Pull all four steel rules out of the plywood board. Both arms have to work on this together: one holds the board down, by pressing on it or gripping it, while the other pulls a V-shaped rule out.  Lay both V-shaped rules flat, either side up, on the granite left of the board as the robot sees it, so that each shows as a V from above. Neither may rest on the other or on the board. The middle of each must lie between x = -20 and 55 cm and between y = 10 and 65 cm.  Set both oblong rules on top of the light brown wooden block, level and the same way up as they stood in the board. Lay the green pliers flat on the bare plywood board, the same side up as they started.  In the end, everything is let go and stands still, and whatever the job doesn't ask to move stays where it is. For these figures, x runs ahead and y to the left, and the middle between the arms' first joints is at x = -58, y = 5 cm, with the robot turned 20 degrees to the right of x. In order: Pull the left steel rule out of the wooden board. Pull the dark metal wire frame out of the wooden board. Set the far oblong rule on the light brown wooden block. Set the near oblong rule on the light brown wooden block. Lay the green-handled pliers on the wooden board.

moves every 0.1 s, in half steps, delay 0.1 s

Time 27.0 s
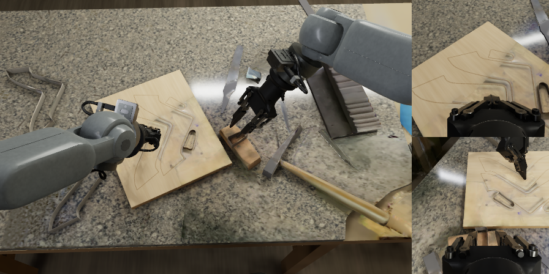C562 R515696360447583481464498593040e601593308 L471709369515582556596501473000e407599274

R422496491500566502514
R423500487498564502519
R421498485498560502513e513504496
R439500486500544502512e504506503
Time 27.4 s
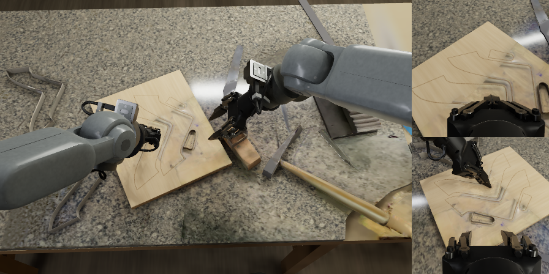C562 R500696362445583510515498599062e605589304 L471709369515582556596501473000e407599274

R454500480498526502507
R479502489498512500500
R487500492
R496502497
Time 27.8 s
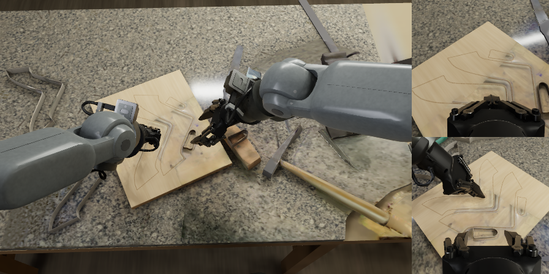C562 R495696360446582516526499596068e604589305 L471709369515582556596501473000e407599274

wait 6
R490516503 L500504500
R481534507 L500506500
R481550507 L500510500
R485556506 L500512500
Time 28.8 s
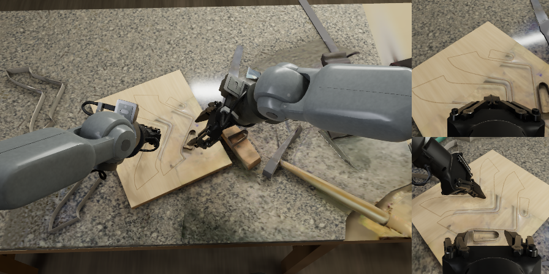C562 R491701361445582516526498597068e601592307 L471710369515581556596501473000e407599274

R494546503 L500512500
R500532502 L500514498
R504514503500502498474 L501512496
R504506503500502498474 L501512494
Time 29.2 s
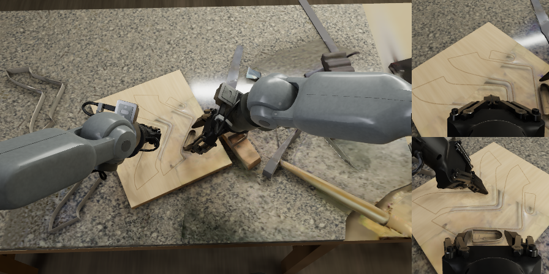C562 R490708361446582516526499596061e599595310 L471710370515581557596501473000e408599274

R502502500500500500482 L501512494
R502500502500500500488 L501512494
R502500502500500500488 L499512492
R502500502500500500488 L499512492
R500494502 L499512492
R495486503 L499512492
R495478503 L501512492
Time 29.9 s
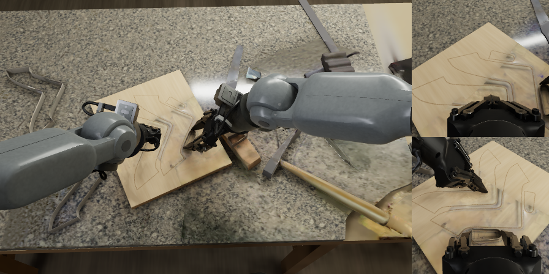C562 R490708361446583516527499596056e599594310 L471710370515581557596501473000e408599274

R495472503 L499512492
R498456502 L499512492
R500444502e505464480 L499512492
R502438502e503458478 L499492492
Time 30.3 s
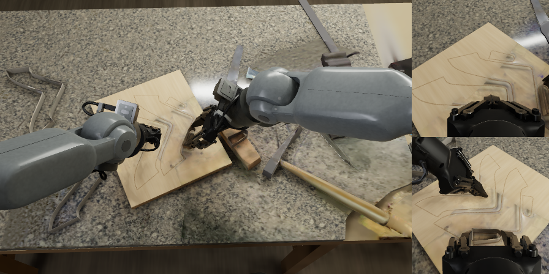C562 R490701361446582515527500596056e599591308 L471710370515581557596501473000e408599274

R504440503 L499472492
R502464500 L501474496
R500486502 L501480508
L501492504
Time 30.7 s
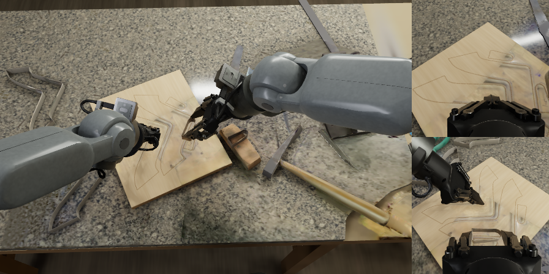C562 R490693361446582516526498596056e600586305 L471708369515582555596501473000e407598273

L499492504
L499492504
L501492504
L501494504
L502496502
hold
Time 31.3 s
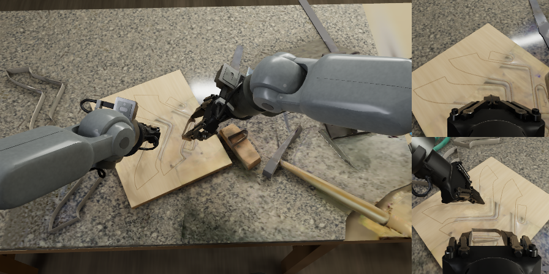C562 R490693361446582516526499596056e600586305 L471707369515582556596501473000e407597273

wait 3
R512500498500506500490 L494478497
R525500495500514500490 L488458496
R544500490500524500490 L444462482498476500514
R556498486500532500490e541482467 L408480465494452497510
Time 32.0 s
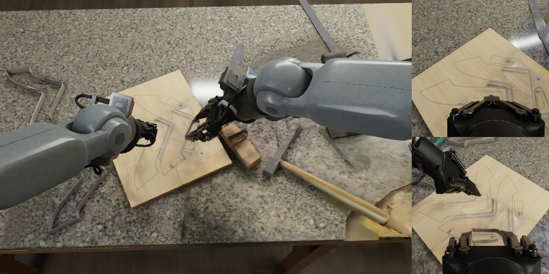C562 R495693361448582522537498593056e604585302 L466701368511582556598500481002e404595268

R573498480500540500490e550480458 L387496452492446497517
R583498481500544500490 L383500452490448497511e445526444
R586498475500546502490 L380502451490446497517e443540444
R586498477500548502490 L383504452492446497512
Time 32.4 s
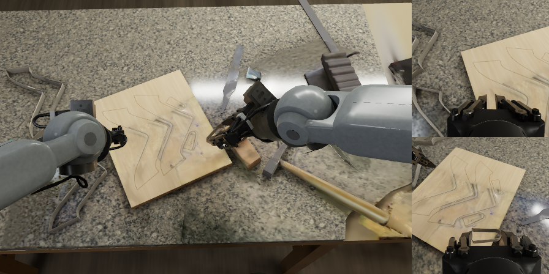C562 R511693358458582538565498576056e614584295 L439700359490585551597499522021e395597258

R580498477500544500490 L386504450492446497518
R573498480500540500490 L380502451492446497513e459544448
R544516488500526502490 L375500453492446497518e457558448
R521534497500512500490 L379506453493444495512
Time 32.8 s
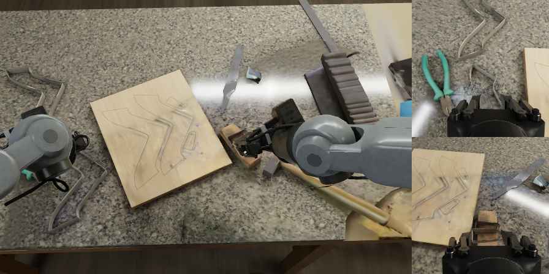C562 R525694355469582548583499555056e622585289 L414700348473588538581499559042e387604248

R508540499 L394508463492448497515
R502534498 L403514469492454497510e484540482
R502524500 L433528485496474497506e486548488
R502518502 L462540499500492498500
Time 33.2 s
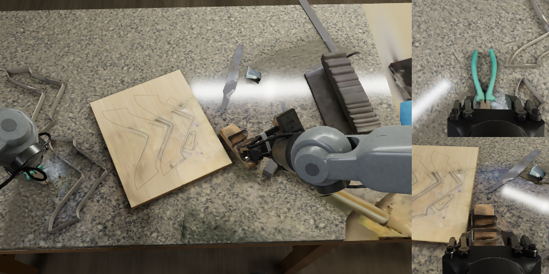C562 R526700355470583548584499554056e621587291 L394703341465590525559501581056e383610243

R499510504500500500514 L488526502
R501506504500500500514 L494510499
R501502504502500500511 L498504500e498516500
L498504500e498516500
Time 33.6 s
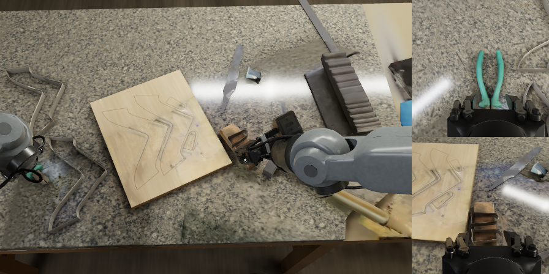C562 R526701355470582548584499554068e621587292 L393706342465590525560501580056e382613243

L498506498
L496504499
hold
hold
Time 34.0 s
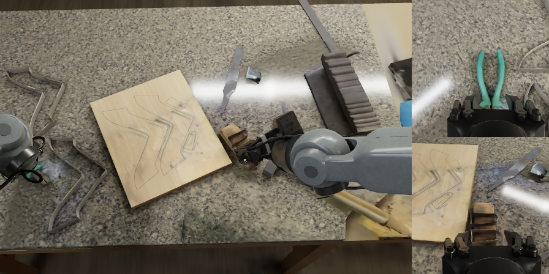C562 R526702355470582548584499554068e621588292 L393706342465590525559501581056e382615242

hold
hold
hold
hold
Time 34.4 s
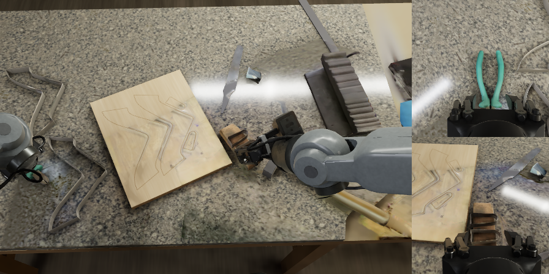C562 R526702355470582549584499554068e622587291 L393706342465590525559501580056e382615243

hold
R500480498 L495512503
R500460498 L491522507
R510434483 L493526505
R521420467 L498524502
R518432468 L500522500e498526502
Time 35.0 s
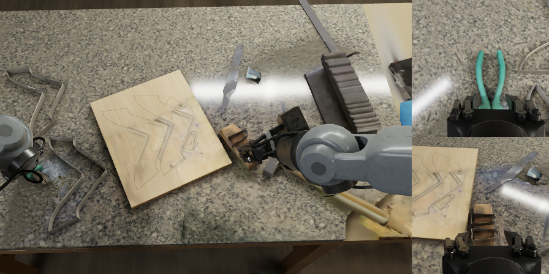C562 R529692351471583548584498554068e626585286 L392711343465590525559501580056e382617243

R513450478 L502522500e498530500
R508474487 L502514498500500500465
R503488496 L500504500500500500465
L500500500500500500475
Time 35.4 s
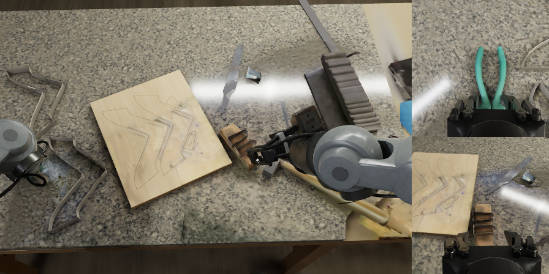C562 R531685348470582549584499554068e631585278 L392713343465590525560501580038e382620244

L502500500500500500484
L502500500500500500484
L500500498500500500484
L500478498
L502454500
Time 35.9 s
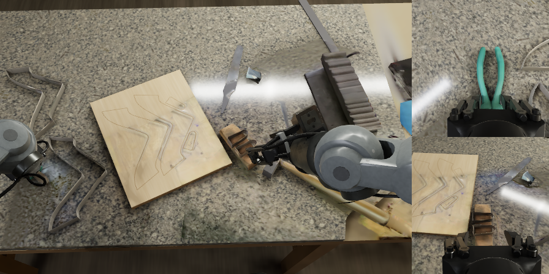C562 R531685348470582549584499554068e631585278 L391713342465591524559502580038e382619243

L503432508
L503426508
L499454506e497502492
L501480506e497510495
